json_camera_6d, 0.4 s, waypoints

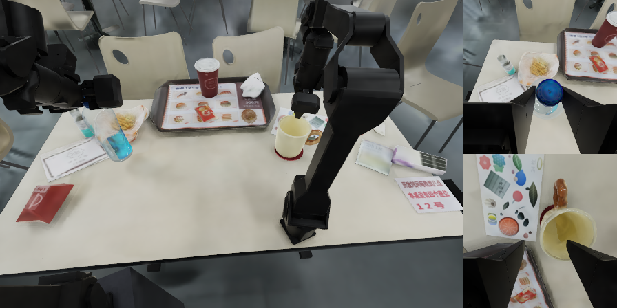R 188 -129 630, -1 62 78, -22 76 -61, 55. L -322 -117 510, -10 -5 99, 99 -11 9, 29. Camera 547, 0 -63 -78
{"right": {"position": [0.188, -0.129, 0.630], "rotation": [0.976, 0.173, -0.130, -0.216, 0.763, -0.610], "gripper": 0.055}, "left": {"position": [-0.322, -0.117, 0.510], "rotation": [-0.108, -0.993, -0.056, 0.989, -0.113, 0.095], "gripper": 0.029}}

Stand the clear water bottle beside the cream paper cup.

{"right": {"position": [0.188, -0.129, 0.630], "rotation": [0.978, 0.168, -0.120, -0.206, 0.761, -0.615], "gripper": 0.056}, "left": {"position": [-0.144, -0.177, 0.544], "rotation": [0.197, -0.978, -0.066, 0.965, 0.205, -0.161], "gripper": 0.014}}
